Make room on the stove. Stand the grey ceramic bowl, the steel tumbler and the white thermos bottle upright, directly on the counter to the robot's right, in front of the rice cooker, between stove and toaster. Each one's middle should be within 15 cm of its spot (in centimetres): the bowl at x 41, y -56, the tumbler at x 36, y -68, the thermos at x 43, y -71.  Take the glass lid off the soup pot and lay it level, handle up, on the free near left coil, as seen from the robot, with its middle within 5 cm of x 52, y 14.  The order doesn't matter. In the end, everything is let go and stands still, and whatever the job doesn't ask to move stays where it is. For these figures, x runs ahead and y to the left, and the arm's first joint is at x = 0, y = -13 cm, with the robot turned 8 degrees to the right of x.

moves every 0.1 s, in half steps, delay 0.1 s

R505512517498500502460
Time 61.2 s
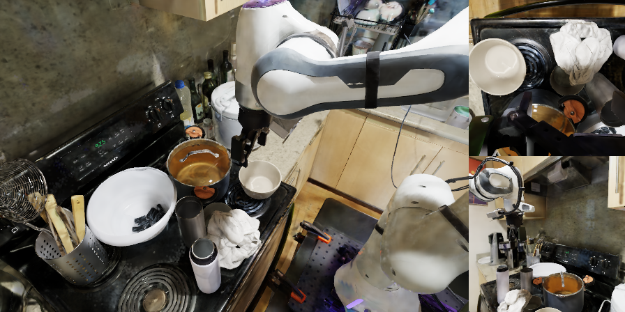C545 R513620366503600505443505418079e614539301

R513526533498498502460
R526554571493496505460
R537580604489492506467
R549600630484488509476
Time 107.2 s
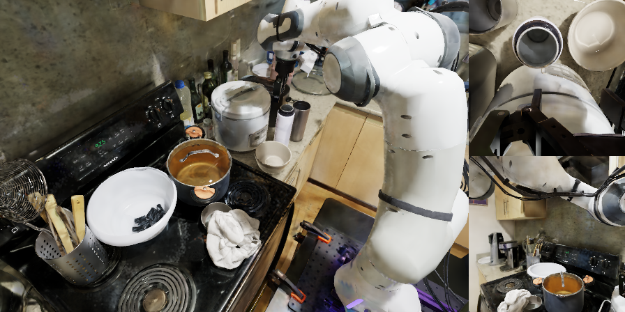C545 R542647473496600502465501406056e568551359

R377482351495470491492
R384482359499466492500
R387480365501464494500
R389480368501464494500
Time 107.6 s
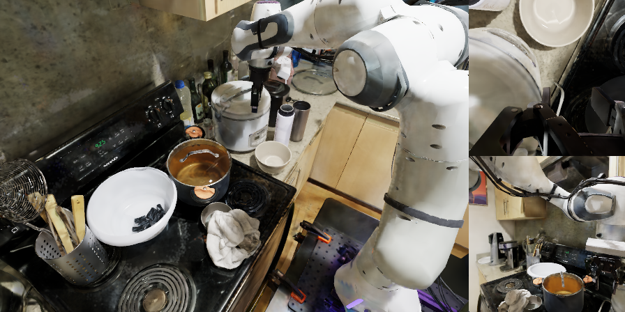C545 R518645452497600499484499401043e567546349

R388478372503464494500
R389480376503466492500
R388482380503468492500
R388490384503472492500
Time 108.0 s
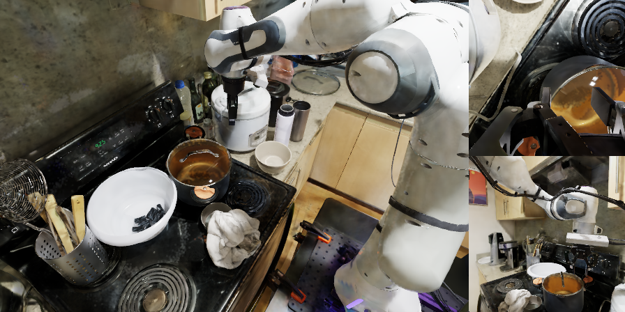C545 R494642429497600498508498400043e566543341

R387498388503476492500
R404516407505486493500
R419534426505494493500
R454548460506502491500
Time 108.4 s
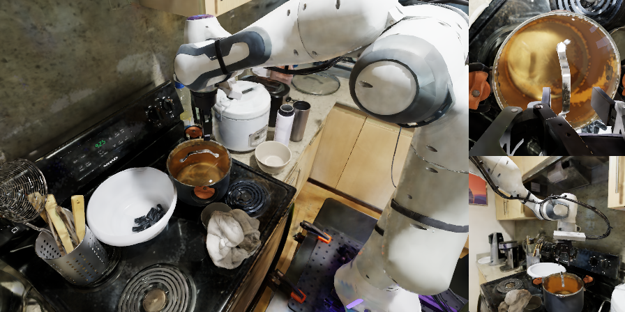C545 R474643410496600498521498402043e562543337

R480554488504506490500
R501540508504506490500
R509522518505506493500
R509506518505506493500
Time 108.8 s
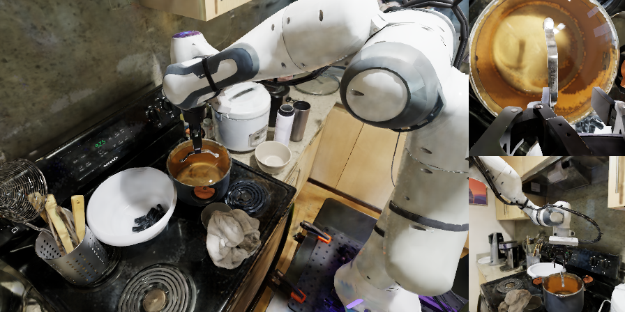C545 R471650406498600498522498402043e559544337

R511498516505506495500
R512496514503506494500
R512496514503506492500
R512496514503506494500
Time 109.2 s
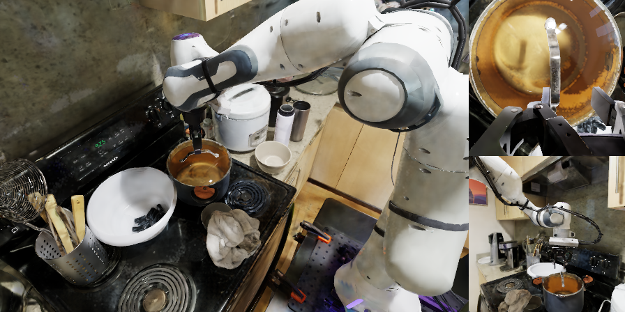C545 R471651407498600499521499402043e559544338

R509496510503504494500
R505496505
R500496500
R498496498
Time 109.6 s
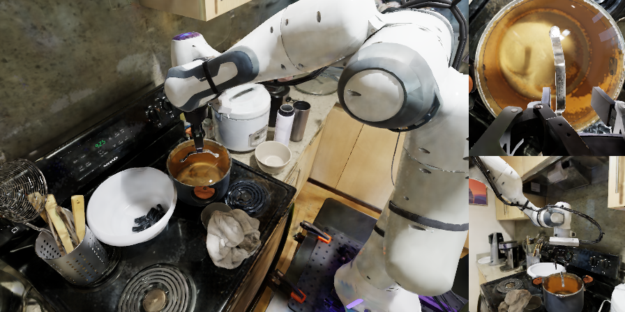C545 R472651409500600500519500402043e559544338

R498498498
hold
hold
hold
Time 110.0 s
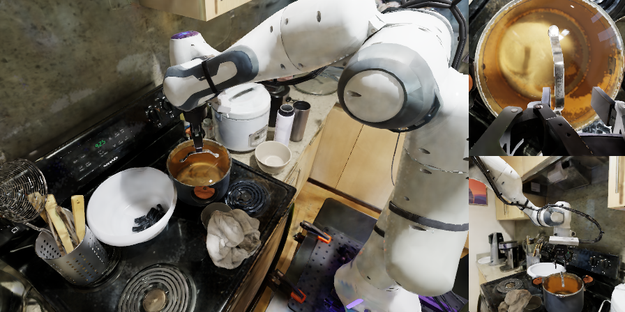C545 R472650408500600500519500402043e559544337

hold
hold
hold
hold
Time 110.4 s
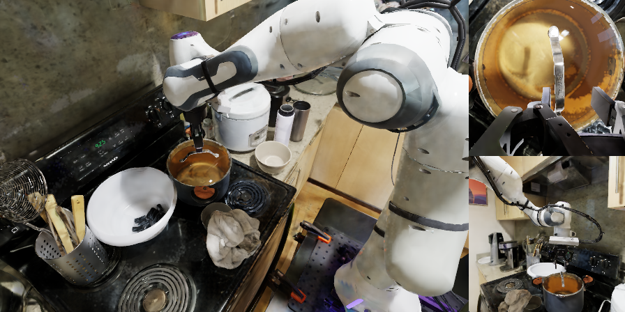C545 R472650408501600500519500402043e558544338

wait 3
R499516506500492500500
R496534513500484500500
R493554515500486502500
R489568516500488502500
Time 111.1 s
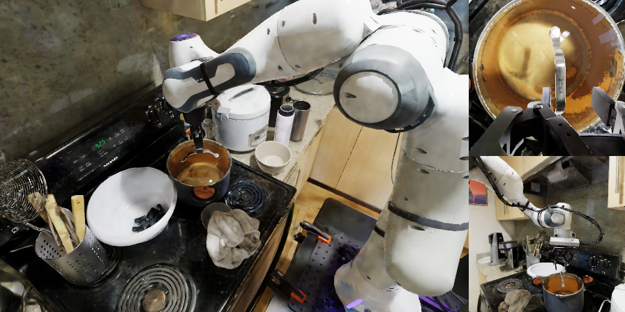C545 R472653409502600499522499403043e557546338

R489564518499492504500
R487552516501494506500
R487532514501496506460
R488514510501498508460
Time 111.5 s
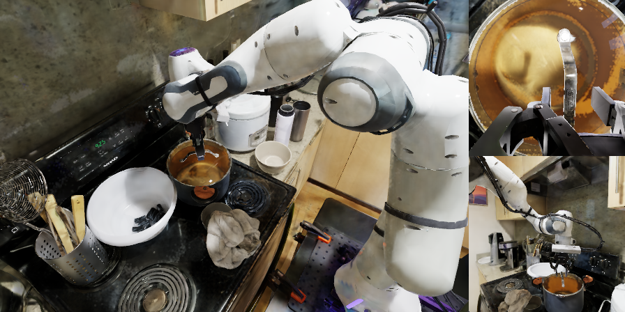C545 R472661410504600500524499403043e553548340

R488504508501498508460
R488500508501498508467
R491500507499498508475
R491502507499498508483
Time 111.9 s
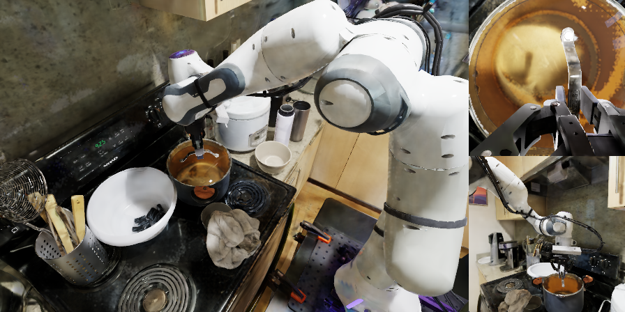C545 R472662410504600500524499403015e553548341

R493502505499498508486
R491502505499498508486
R493492503499498508486
R496480499
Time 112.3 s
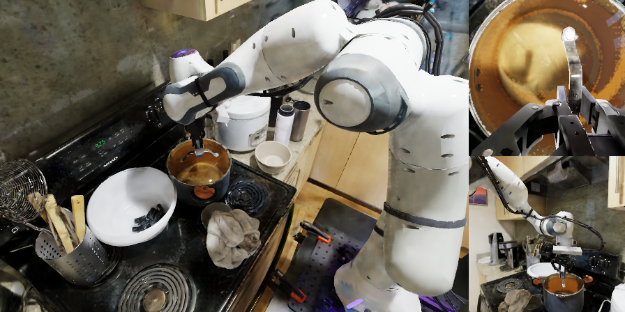C545 R471662411502600500525499403014e553548341

R501452496
R503426494
R505398493
R510378491
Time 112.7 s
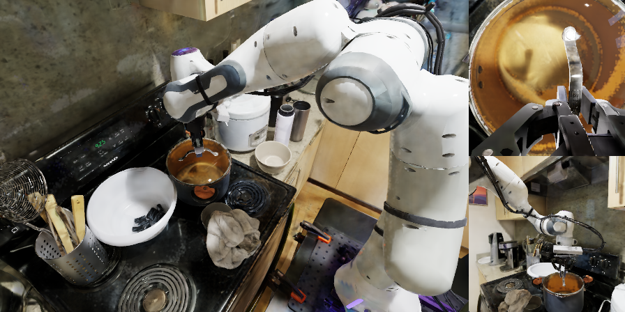C545 R471660411501600499525499403014e554548341

R512380490
R514394488
R518428487
R518454487
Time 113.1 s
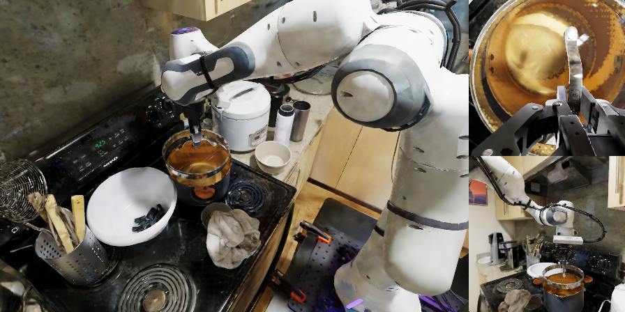C545 R470647411498600500525500403014e558545339

R516470489501500494490
R516476491501500494490
R516476491501500494490
R516476491501500494490
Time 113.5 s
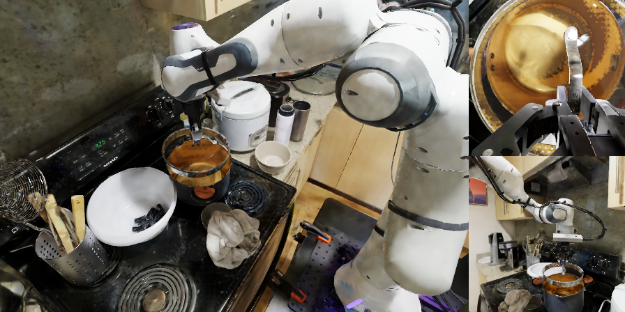C545 R471646411498600499526500403014e559544338

R513476492
R507478493
R503484496
R500494498
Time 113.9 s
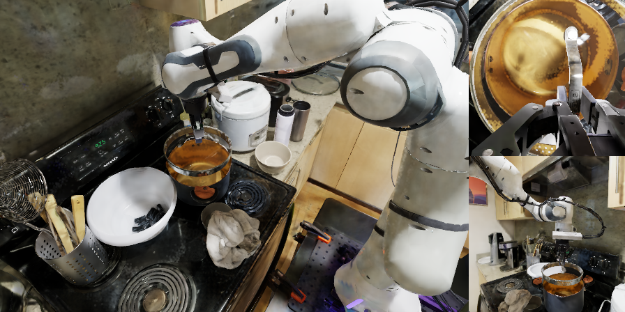C545 R472643410500600500526500403014e560544337

hold
R498506500
R498506500
R498506500
